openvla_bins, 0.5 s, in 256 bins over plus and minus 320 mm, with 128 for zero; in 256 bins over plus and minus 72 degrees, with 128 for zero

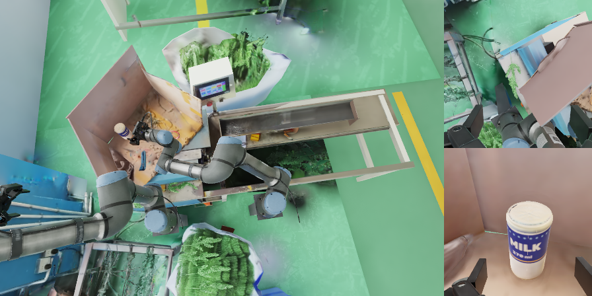R -560 -96 1418, -84 -12 53, 32 -90 29, 88. L -755 207 870, 4 11 99, 32 -94 9, 87. Camera 1447, 0 -30 -95

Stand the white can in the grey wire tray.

118 126 135 128 128 128 255 128 128 128 128 128 128 255
